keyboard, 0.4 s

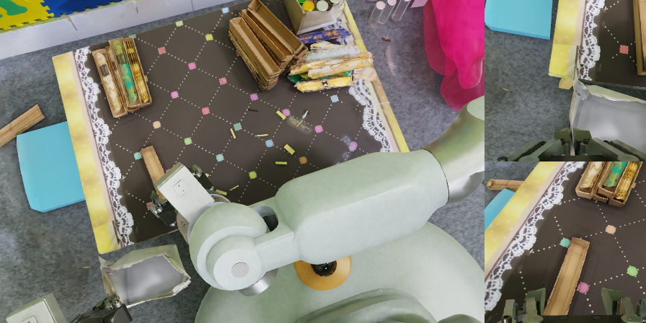R -128 784 164, -39 82 42, 73 0 69, 55. L -200 748 -24, -7 94 33, 90 -8 43, 5. Camera 844, 0 97 25, 100 0 0

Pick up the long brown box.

R> a7 f5 s1 e1 L> x3
